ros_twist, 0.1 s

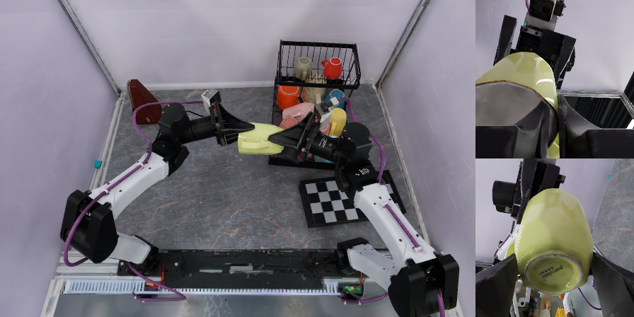R 252 -84 331, 46 89 -2, 21 -13 -97, 77. L 276 -18 363, 23 -97 5, 9 8 99, 8. Camera -154 -20 965, 49 5 -87, 1 -100 -5

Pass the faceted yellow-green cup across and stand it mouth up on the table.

right_twist: {linear: {x: -0.002, y: -0.104, z: -0.034}, angular: {x: -0.14, y: 0.12, z: -0.12}}
right_gripper: {position: 0.087}
left_twist: {linear: {x: 0.003, y: 0.106, z: -0.033}, angular: {x: 0.13, y: -0.08, z: -0.10}}
left_gripper: {position: 0.000}
